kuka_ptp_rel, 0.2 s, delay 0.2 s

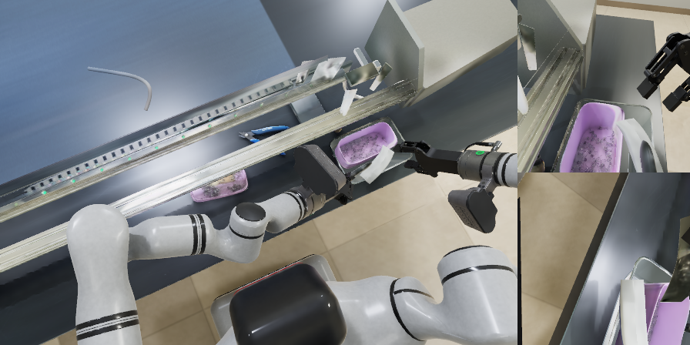R joints -32 80 -51 -115 -86 -86 48, 216 -387 119, 52 27 -81, 74 35 58, 45. L joints -93 -100 159 95 144 26 -248, 227 -250 112, 10 -76 -64, -98 -17 5, 3. Camera 136 7 886, 23 -10 -97, -41 -91 0

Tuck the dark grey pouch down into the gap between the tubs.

R: PTP_REL {A1 22.88, A2 -6.47, A3 -18.49, A4 9.08, A5 -1.97, A6 -7.81, A7 10.95}
R: GRIP(45.7)
L: PTP_REL {A1 -0.53, A2 2.64, A3 1.70, A4 0.53, A5 -5.21, A6 -2.18, A7 7.37}
L: GRIP(0.0)
